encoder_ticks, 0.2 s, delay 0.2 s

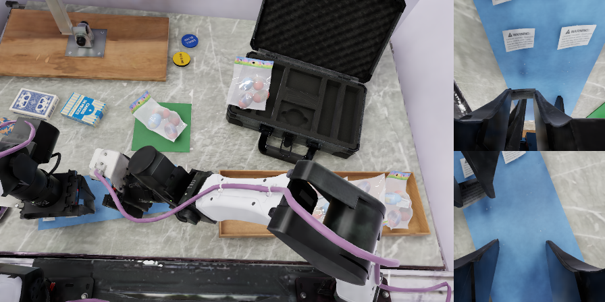R joints 62 119 66 19 -14 -9, 208 172 20, 15 82 -55, 98 -18 0, 53. L joints -7 72 39 -57 4 -101, 175 237 45, -1 -7 -100, 100 7 -2, 26. Camera 13 4 707, 41 -9 -91, 0 -100 9
2758,3407,2793,2268,1888,1941,53,1965,2862,2488,1395,2093,898,26

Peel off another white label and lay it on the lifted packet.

2759,3415,2791,2247,1891,1941,52,1962,2856,2510,1366,2093,899,20
